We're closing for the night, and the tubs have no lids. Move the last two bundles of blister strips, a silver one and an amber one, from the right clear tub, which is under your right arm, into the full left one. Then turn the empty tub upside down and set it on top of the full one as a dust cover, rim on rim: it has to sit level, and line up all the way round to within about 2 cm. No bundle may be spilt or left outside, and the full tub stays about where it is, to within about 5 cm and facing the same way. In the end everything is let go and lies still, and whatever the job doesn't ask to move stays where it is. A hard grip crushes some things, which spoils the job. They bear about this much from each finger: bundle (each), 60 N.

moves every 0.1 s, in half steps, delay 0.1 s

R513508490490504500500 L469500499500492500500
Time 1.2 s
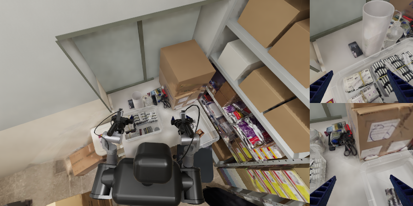C564 R554770348492557582599499510104e560766242 L444769353515555582598501481103e427767246

R525514480480508501500 L439500498500484500500
R533512480480510501500e551486530 L426500496500482500500e447490486
R531512479478510502493e563480526 L426500496500482500500e437486484
R530516475475510498493 L426502492500482502500
R527512479480510499495 L430502491500482500500
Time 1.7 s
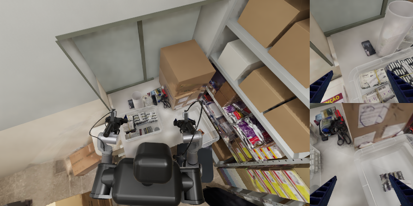C564 R560774342497570571600501503100e568763247 L429769352504555583600501495103e419766243

R529514479480512501500e544480521 L429500489500482500500e465488481
R533514478480512501500e555476517 L427500488500482500500e458486480
R531514479482510499500 L429502485498482502500
R529516477482512501494 L430502481498482500500
R531516477482514503494e581456501 L428502479500482500500
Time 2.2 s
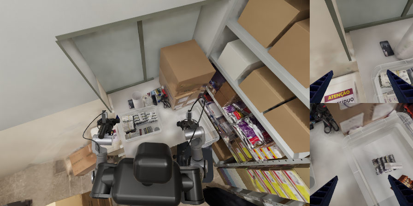C564 R568777336503582557600502492096e577758252 L411769349491555583599501511103e413763239

R533516476484514501500 L430502479500482500500
R531514477486514500500 L431502477500482500500e480490477
R530516475486516500500e548464496 L431502473500482500500e480488475
R533516476488516500500 L431502473498482502500
R536520472488520500500 L461502484500488500500
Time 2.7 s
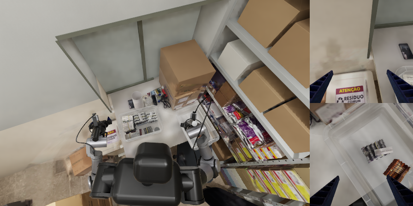C564 R575781330509589545597502477092e592749252 L394769343478555580596501526103e410762233

R543524463486528502500e536470486 L487500494
R548526460486530502495e535472480
R548526460488530502495
R545522462492530501500
R540518469496528501500e522482474 Le489494498
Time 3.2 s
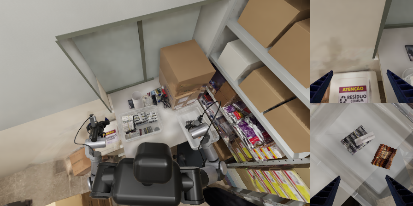C564 R586787321516593533589501454087e598744248 L390769342475555580595501530103e409762232

R533514476498524500500e529474477 Le489494498
R518510485498512500500
R514510486498510500500
R516510485498512500500e520476489
R516508487500512500500e528466487
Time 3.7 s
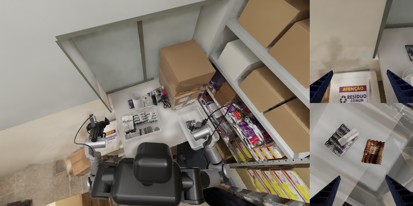C564 R592790316520594528580501440087e602741244 L390769342475555579595501530103e408761232

R514506488498508498500
R510508488498506500500
R509506491498506500500e519472495
R511506492500508500500e526462496
R513506492500506498500
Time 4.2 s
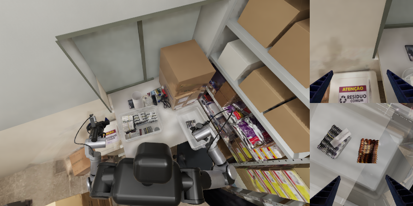C564 R595791314522594526575501434087e607735242 L390769342475555579595501530103e408761232

R507506491498506500500
R503502495e510480500
Re510480500
hold
hold
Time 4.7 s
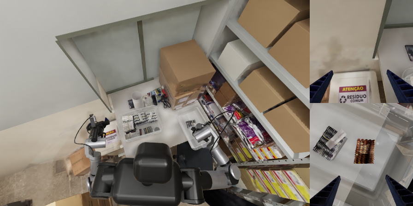C564 R596792313523594525573500431087e609731242 L390769342475555579595501530103e408761232

hold
R507530505495504505493
R513558508488510512493
R513566506486514514500
R513562508491510509500e493506519
R509558507495506505500e494504515
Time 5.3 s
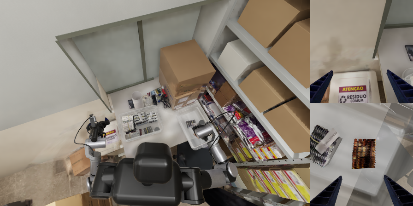C564 R598802315518597517568501427081e607734244 L390769342475555579595501530103e408761232

R511550504494504503500
R507540505
R507524503
R504520501
R503520504
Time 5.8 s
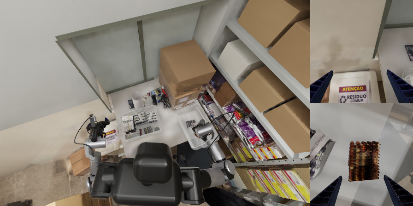C564 R600812316516598514566500425081e606736246 L390769342475555579595501530103e408761232

R500520502
R503516504
R502514502
R502512502
R500512502
